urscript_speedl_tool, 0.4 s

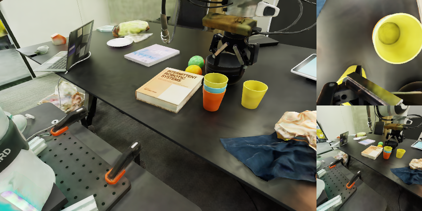R 229 271 574, -2 100 2, -65 -3 76, 91. Camera 412, -1 58 81, 100 2 0

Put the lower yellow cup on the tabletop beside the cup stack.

speedl(in_tool([0.028, 0.020, 0.002, 0.00, -0.01, -0.02]), a=5)
rq_move(0)
